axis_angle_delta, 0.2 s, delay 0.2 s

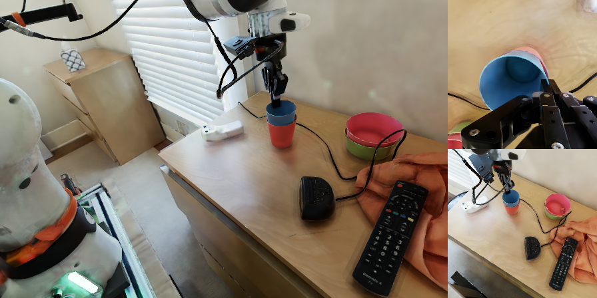R 552 35 113, -7 -12 -99, 41 90 -14, 3. Camera 136 -391 441, 38 70 -61, 79 -58 -18

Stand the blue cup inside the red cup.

position: 1.0 -0.2 -0.8; rotation: -0.31 -0.95 -0.01 1.5; gripper: 2.2
